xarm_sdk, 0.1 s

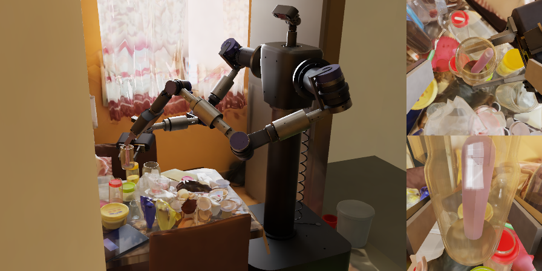R 716 -20 215, 46 86 -21, 88 -47 0, 59. L 692 1 304, 47 -41 -78, -64 -76 1, 80. Camera 978 1677 932, -32 -88 -34, -94 34 0
right.set_servo_cartesian([715.8, -19.8, 214.5, -179.7, -78.0, 61.6])
right.set_gripper_position(553)
left.set_servo_cartesian([691.7, 1.1, 304.5, 179.1, -38.4, -39.6])
left.set_gripper_position(756)

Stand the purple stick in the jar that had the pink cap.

right.set_servo_cartesian([716.7, -22.0, 214.6, -178.6, -78.1, 60.4])
right.set_gripper_position(484)
left.set_servo_cartesian([688.9, 3.0, 303.7, 179.7, -34.5, -38.3])
left.set_gripper_position(757)
